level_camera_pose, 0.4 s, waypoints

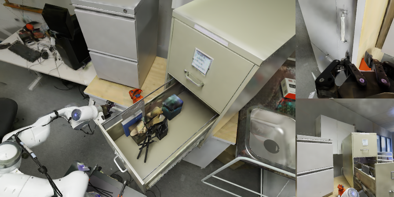R -255 1063 669, 46 70 55, 26 -70 66, 38. Camera 1105, 0 81 58, 100 1 0
R436766417546570555526430566038

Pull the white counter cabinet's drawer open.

R425787423557552563520416551038
